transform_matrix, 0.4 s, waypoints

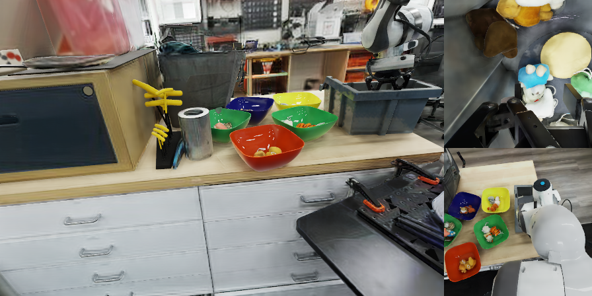R 444 -360 101, -7 -22 -97, 86 48 -17, 50. Camera -98 578 398, 82 -33 -47, -41 -91 -7
matrix: -0.508 0.859 -0.072 0.444 0.848 0.483 -0.220 -0.360 -0.154 -0.173 -0.973 0.101; gripper: 0.050

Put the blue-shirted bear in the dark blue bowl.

matrix: -0.511 0.855 -0.086 0.443 0.846 0.483 -0.226 -0.377 -0.152 -0.188 -0.970 0.036
